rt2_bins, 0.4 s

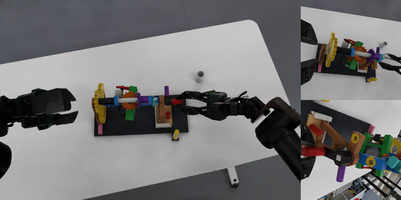R 510 -195 101, 41 76 -51, 86 -12 50, 19. L 472 127 316, 29 -45 -85, -95 -3 -31, 29. Camera 149 -28 1099, 36 -7 -93, -18 -98 0

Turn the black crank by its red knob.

0 120 129 127 128 128 128 243 128 128 128 128 128 128 175
